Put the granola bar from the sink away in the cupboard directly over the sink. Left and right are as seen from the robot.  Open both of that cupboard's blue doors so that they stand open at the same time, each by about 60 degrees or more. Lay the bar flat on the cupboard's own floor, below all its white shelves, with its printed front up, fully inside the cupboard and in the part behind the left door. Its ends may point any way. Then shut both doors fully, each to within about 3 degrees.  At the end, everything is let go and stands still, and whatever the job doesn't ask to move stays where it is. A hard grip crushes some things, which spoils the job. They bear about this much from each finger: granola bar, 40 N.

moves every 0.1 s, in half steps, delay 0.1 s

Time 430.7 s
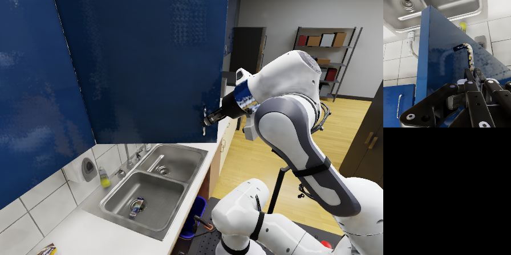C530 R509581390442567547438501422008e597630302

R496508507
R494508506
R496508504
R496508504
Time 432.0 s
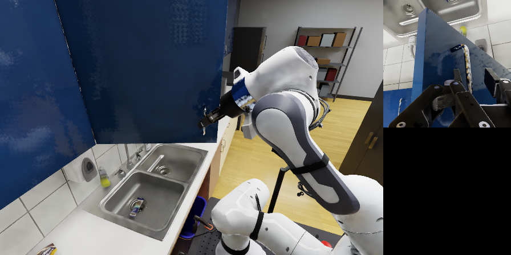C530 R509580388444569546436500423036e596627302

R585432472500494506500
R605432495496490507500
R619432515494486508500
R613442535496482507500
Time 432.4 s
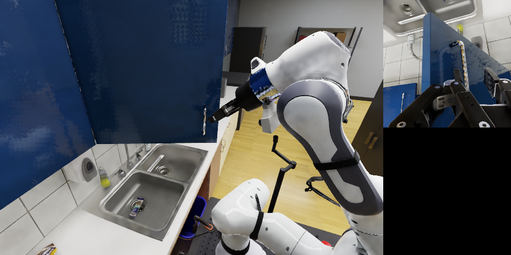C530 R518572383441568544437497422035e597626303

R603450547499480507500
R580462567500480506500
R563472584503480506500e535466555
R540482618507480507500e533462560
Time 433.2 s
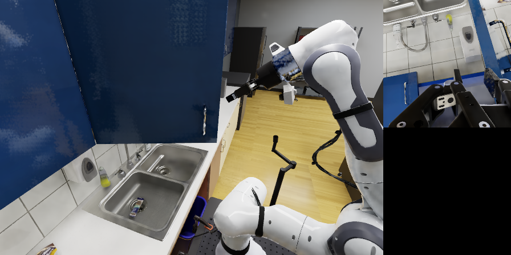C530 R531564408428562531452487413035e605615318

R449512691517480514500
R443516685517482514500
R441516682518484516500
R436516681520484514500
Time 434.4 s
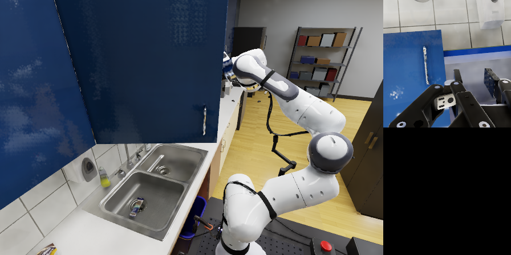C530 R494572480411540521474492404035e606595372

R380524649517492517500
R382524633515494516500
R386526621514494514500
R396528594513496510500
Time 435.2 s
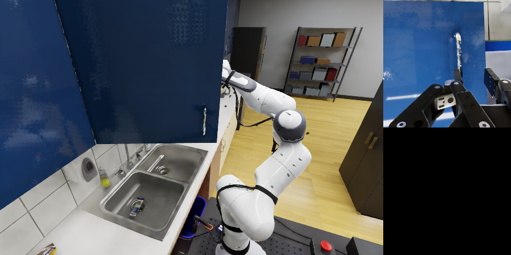C530 R460578505406529518480497402035e590594403

R481522532506502500500
R496520530506502500500
R500520528
R500522528
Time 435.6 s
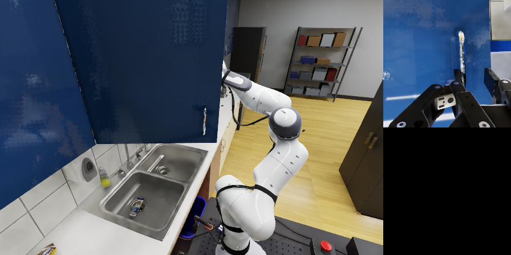C530 R457578506406529518480498402035e587593405

R500524525
R496520521
R496512513
R496504504
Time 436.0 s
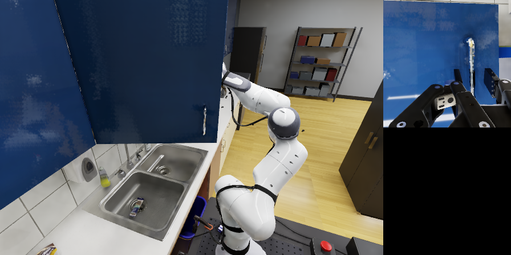C530 R457581509407529520479500402035e586593406

hold
R500496497
R501496499
R500498497
R500498497
R500498497
R501498496
hold
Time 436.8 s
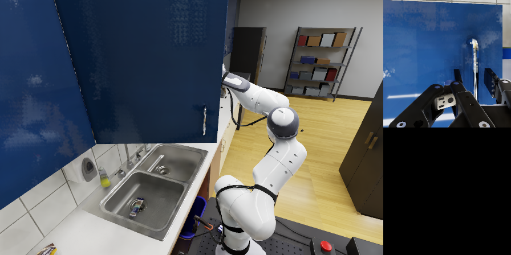C530 R457581510406529520479500402035e586594407

R500498497
R499500496
R499500496
R500500497
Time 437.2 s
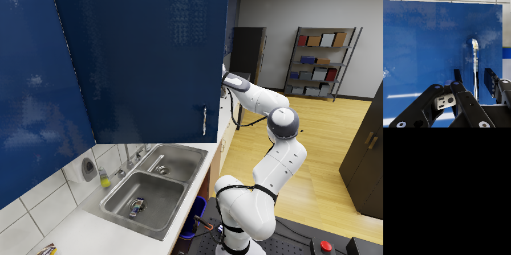C530 R457581510406528520479500402035e586594407

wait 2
R501502499500500500464
R503502497500500500464
R503502497500500500467
R503502497500500500476
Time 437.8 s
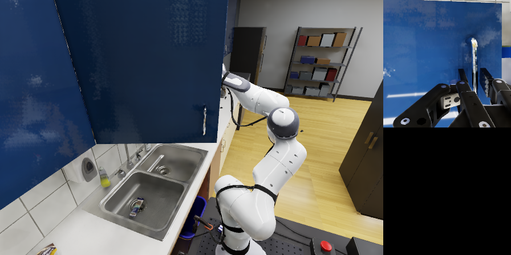C530 R457581510406528520479500402019e586594407

R523504492500498500485
R547504490501496499492
R588504481500492497492
R625504476500488497492
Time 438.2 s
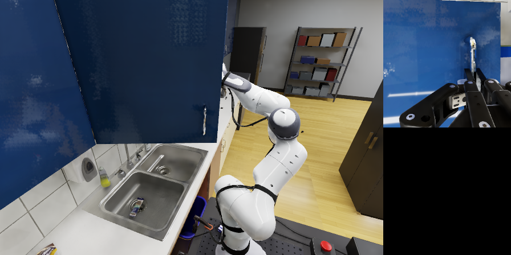C530 R458581509406528518481500402008e588595406

R657504477499488499492
R673504482500488500492
R678504493501492501492
R677504503500494503492
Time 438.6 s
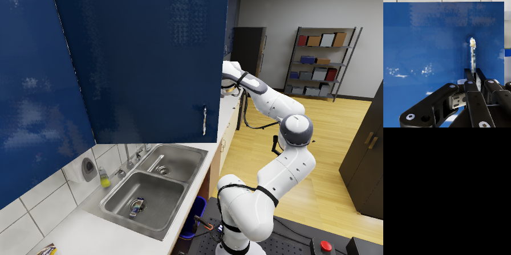C530 R478581505405528512488500401008e598600401

R671504517
R665504525
R660506537500500500492
R657506545500502500492
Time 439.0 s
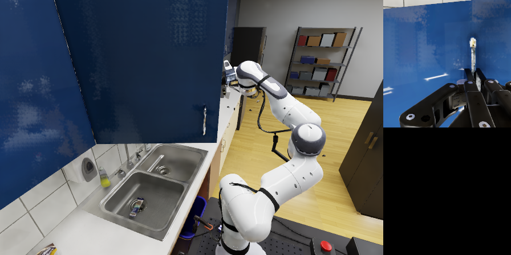C530 R504581507404525510490500401008e606607396

R655506555500506500492
R654506565500508500492
R652506575500512500492
R649506583500514500492
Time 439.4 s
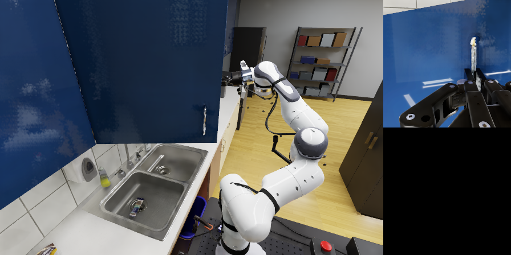C530 R526580514403522513487500401008e609612396

R642506593499518501492
R636506602499520501492
R622506601499520501492
R612508603499520501492
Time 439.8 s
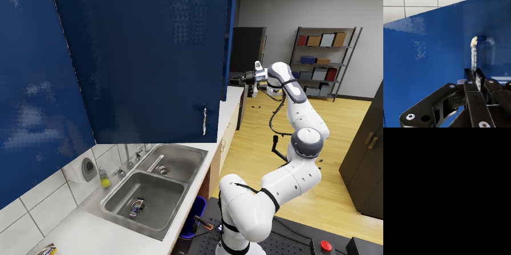C530 R546580526404517522477500403008e608615401

R588508590500518500492
R570508577500516497492
R542508551499512496492
R522508531499506493492
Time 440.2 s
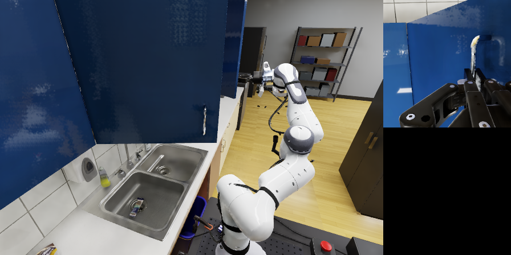C530 R559580538406513531469499405008e604617407

R511508517497504491492
R506508511497502491492
R504508510497502491492
R504508510497502491492
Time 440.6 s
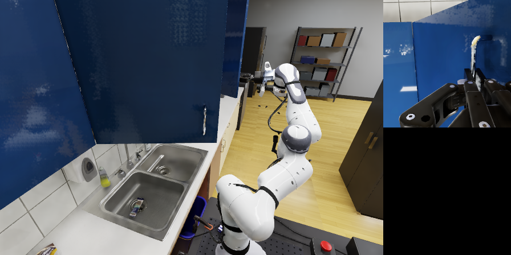C530 R561580539406512532468499405008e603617409

R503508509497502491492
R501508507497502491492
R500508506496502493492
R499508504497502494492
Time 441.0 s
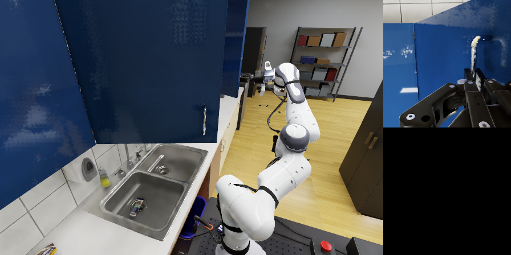C530 R562580540406514532468500405008e602617411

R496508501
R496508501
R494508500
R494508500
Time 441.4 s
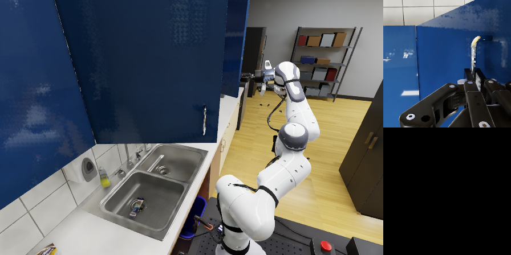C530 R562580541407516533467500406008e601616411

R494508500
R494508500
R494508500
R494508500497500500540
R494508500497500500540
R511504497497500500540
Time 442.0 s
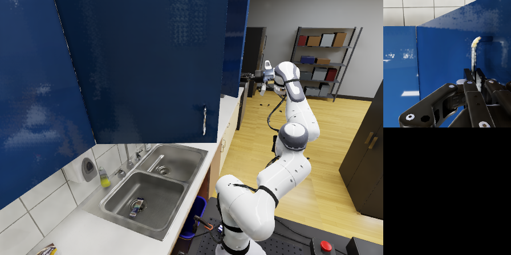C530 R562582541407517533467500406014e601616411

R528486492500498506540
R554474486500500506536
R572470485501500507528
R571478484499500504519
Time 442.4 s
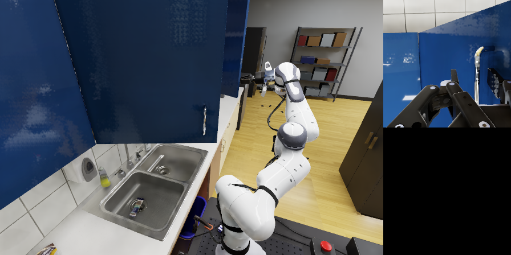C530 R565583541408519533466499406048e600616412

R562488484496502501511
R561520476486506491500
R565548469475510483500
R575580460463514471500
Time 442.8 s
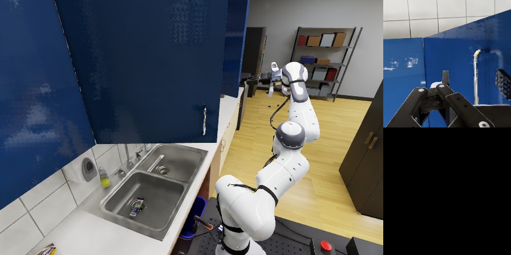C530 R574586540409524534464496407063e600615412

R585602450455518466500
R585612444451520461500
R580618441449522460500
R571622441448522459500
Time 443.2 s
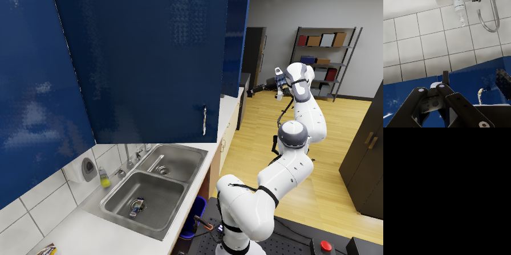C530 R587603535419547534454484413063e602613408

R564626443447520457500
R554634444448520456500
R544638445449520454500
R526650444454520453500
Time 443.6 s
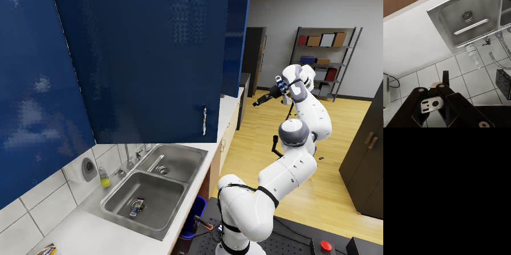C530 R599623528437573527439475425063e603609404

R510662442457520450500
R485672445466520449500
R464678449474518447500
R437680450482514448500
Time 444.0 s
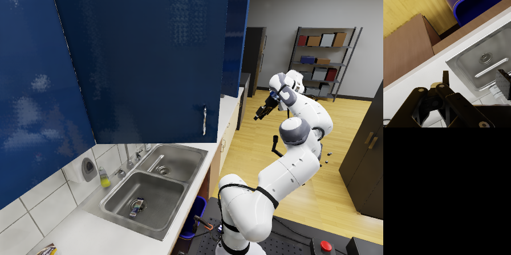C530 R604646522461591514425478438063e603605399

R418678448486510449500
R400670453493508450500
R387664454499506453500
R376656457505502453500
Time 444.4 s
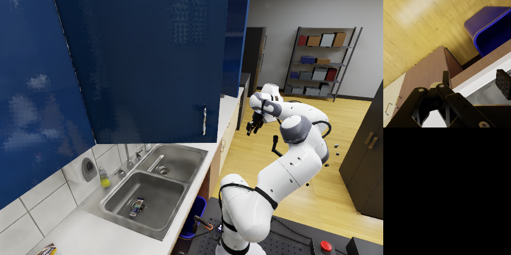C530 R596672518488599508417494445063e602599394

R369648458507500456500
R357640463512498458500
R349634469514496461500
R340626469514496463500
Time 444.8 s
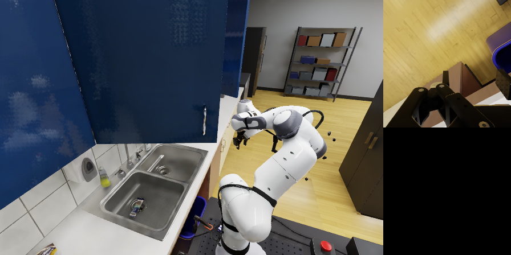C530 R583692515510599509417513446063e597595395

R335622466513496468500
R326614463513498473500
R321608460513500476500
R315602455511502483500
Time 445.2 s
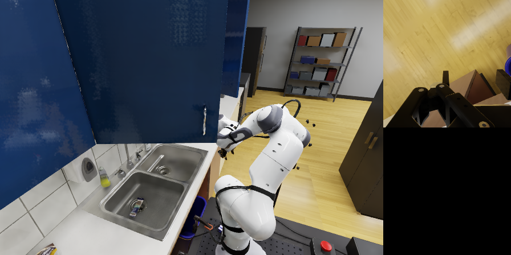C530 R564710512532594515423535447063e587593406

R315600446509506486500
R310594438504510490500
R304594432501512496500
R298588426499516501500
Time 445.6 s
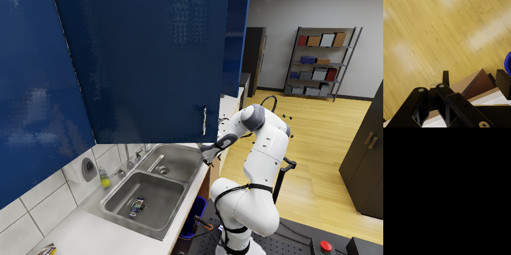C530 R539723507545587521427550453063e572597419

R297584428499518507500
R296574423497522511500
R294568416496524516500
R294556408491526520500
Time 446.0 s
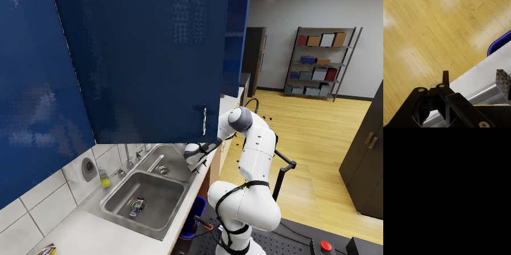C530 R514731500548585521424553462063e561604429

R293546398490530524500
R293532392488532528500
R293522387486534531500
R294512382486536534500
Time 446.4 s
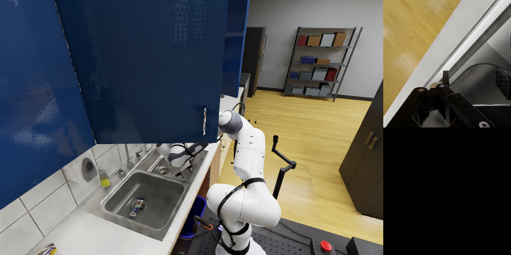C530 R488734491544588518416548474063e550610434

R297506380486536537500e447550524
R299504378484536538500
R299504378483536539500
R293508378484536541500
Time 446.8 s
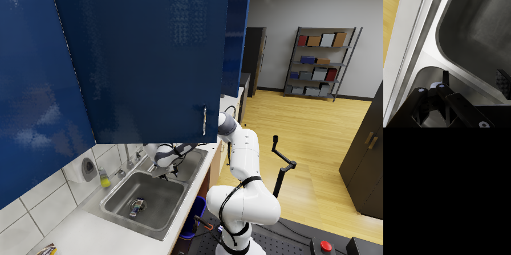C530 R463733480534593512407535489063e541615436

R292514377483536542500
R292524377483536542500
R293534378483536542500
R310548387483534539500
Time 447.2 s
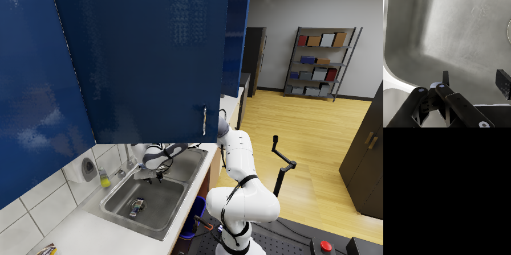C530 R438733470520597509402520506063e531619437

R325558397481530535500
R358574415483524531500
R382586431484518527500
R411594447484512521500
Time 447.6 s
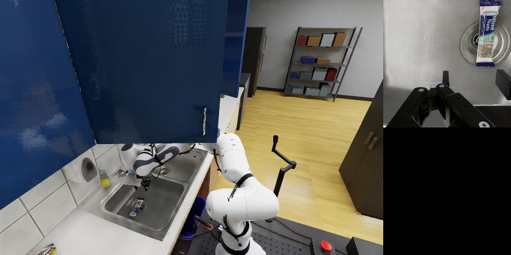C530 R418740461509599506402507519063e521627437

R431596456486510517500
R447570457486506514500
R454542456487504513500
R457520453487502513500
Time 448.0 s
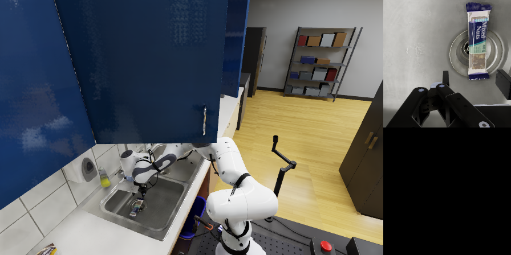C530 R413751460506600505403504523063e517635438

R458506454487502513500
R459504453489500511500
R461504452489500511500
R466504452489500508500
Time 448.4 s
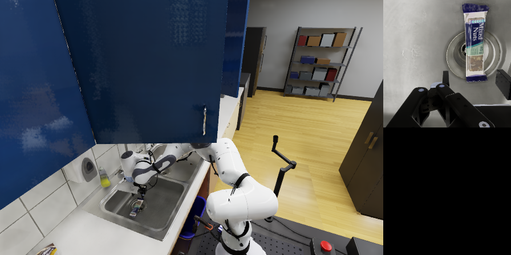C530 R412753460504600504403503523063e516637438

R478504463490502507500
R489502480493502504500
R499500493
R503496500
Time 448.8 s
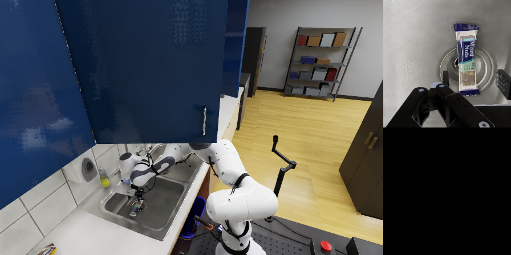C530 R407754454501600500403500523063e515639438

R506496503
R506496503
R504498501
hold
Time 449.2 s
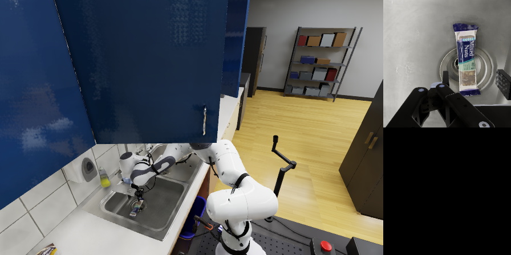C530 R407753455500600500403500524063e516639438

hold
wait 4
R497534506500492500500
R491570514500486500500
R489602523500486500500
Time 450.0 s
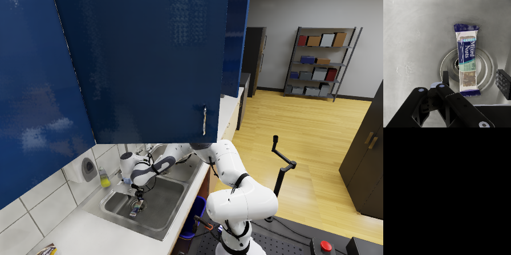C530 R408754454500600499403500522063e516641438

R483626531503486500500
R480624534504490501500
R480612534504492501500
R481586532507496501500e454552476
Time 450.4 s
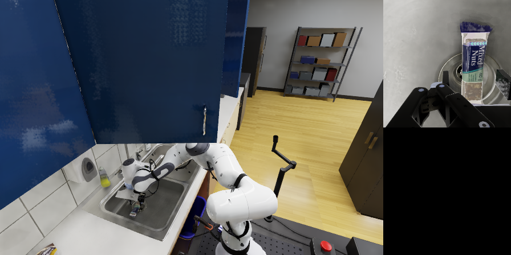C530 R408769456500600497401501516063e512649437

R483564531507498501500e456534476
R487538527508498500500
R487518521
R489506520
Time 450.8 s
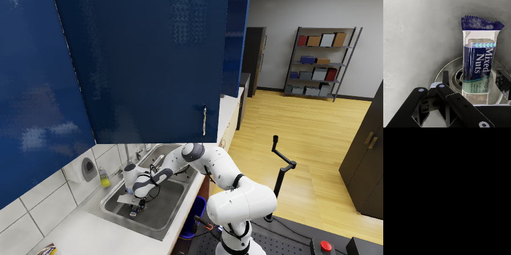C530 R407778457500600498401500515063e509655435

R491504517
R494506517
R496506516
R497506511
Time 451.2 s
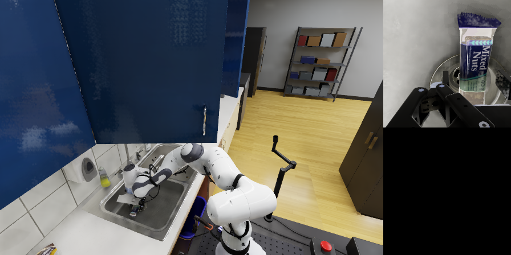C530 R406778458500600499401500515063e507655434

R496504507
R497502503
hold
hold
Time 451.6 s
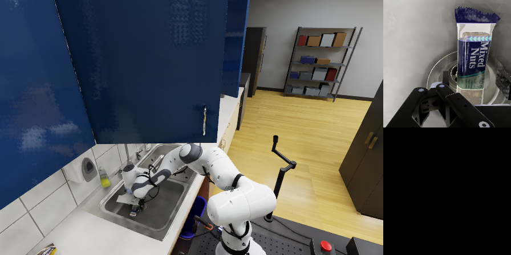C530 R405779460500600500401500515063e506655434

hold
hold
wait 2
R501500499497500500460
R501498499497500500460
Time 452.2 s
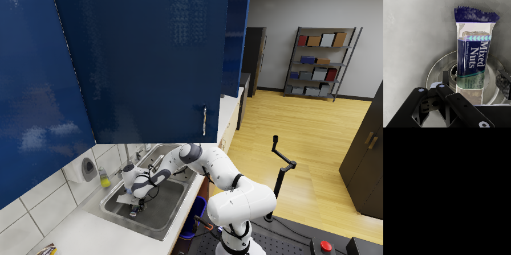C530 R405779460500600501401500515062e506655433

R503498500499500501460
R503498500500500500460
R503478500500500500460e499470501
R501456499500500500467e501454504
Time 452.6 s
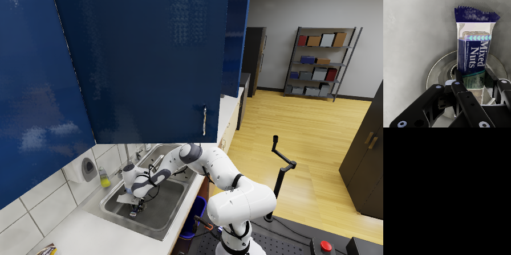C530 R405779460500600500401500515031e506654434

R503410500500500500471
R506370500501500501471
R511332497501502504471
R521308493500504506490
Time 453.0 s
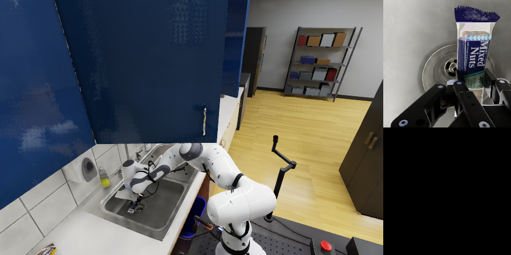C530 R402769461497600499401497516029e507648434

R533300488497506508490
R543300483497508511490
R548304478494512514490
R548308475494514517490
